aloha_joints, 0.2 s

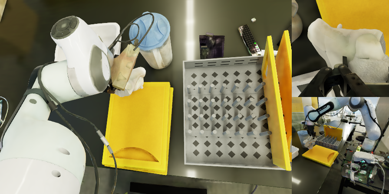R joints -9 36 19 -91 -12 124 -60, 683 77 257, -2 1 -100, -96 28 2, 51. Camera 453 -195 906, 25 24 -94, 6 -97 -24
[-0.162, 0.625, 0.329, -1.596, -0.218, 2.164, -1.054, 0.58]

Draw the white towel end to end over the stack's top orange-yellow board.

[-0.194, 0.634, 0.320, -1.747, -0.262, 2.335, -1.110, 0.16]
